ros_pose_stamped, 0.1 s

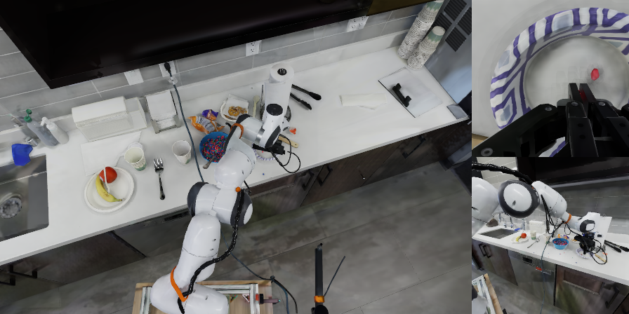R 702 -315 28, 4 -2 -100, 27 96 0, 6. Camera -52 -147 1360, 47 -1 -88, -1 -100 0
pose: {position: {x: 0.7015, y: -0.3152, z: 0.0284}, orientation: {x: 0.135, y: 0.991, z: -0.005, w: 0.022}}
gripper: {position: 0.0065}

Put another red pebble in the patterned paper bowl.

pose: {position: {x: 0.7009, y: -0.3124, z: 0.0285}, orientation: {x: 0.134, y: 0.991, z: -0.004, w: 0.018}}
gripper: {position: 0.0004}
